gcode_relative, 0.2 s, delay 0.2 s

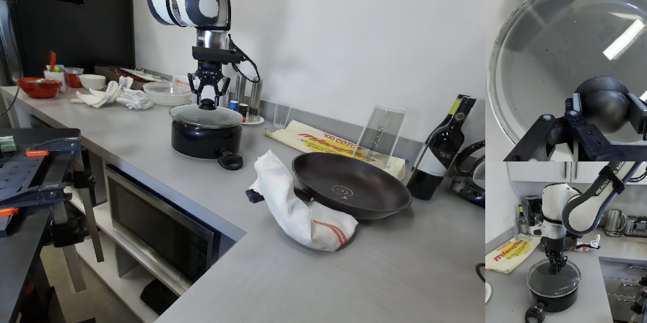R 556 241 152, 2 0 -100, -98 21 -2, 48. Camera 301 -519 342, 43 79 -43, 90 -42 13

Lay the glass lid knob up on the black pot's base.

G91 G1 X0.4 Y0.0 Z0.1 A-0.1 B0.2 C0.0 S6.9
